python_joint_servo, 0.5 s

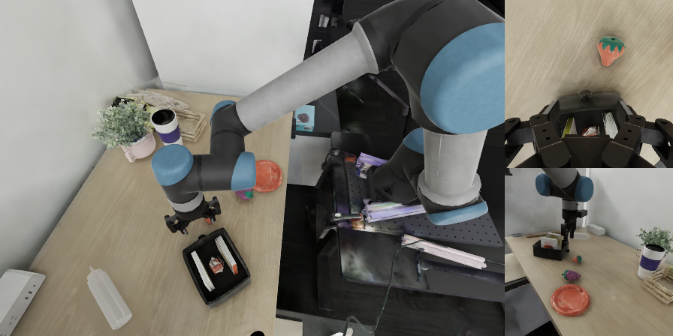R joints -170 -59 93 -124 -90 69, 609 248 115, 0 0 -100, -85 -53 0, 68. Camera 427 506 766, 7 -58 -81, -99 -12 0
arm.servo_j([-2.961, -1.032, 1.625, -2.167, -1.570, 1.198])
arm.gripper.move(0.068)

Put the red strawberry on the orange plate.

arm.servo_j([-3.087, -1.020, 1.710, -2.258, -1.575, 1.175])
